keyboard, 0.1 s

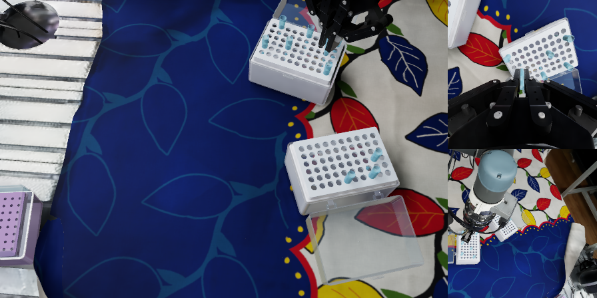R 144 474 407, 0 100 0, -68 0 74, 9. Camera 564, 0 89 45, 100 0 0

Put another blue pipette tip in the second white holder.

> f2 x9
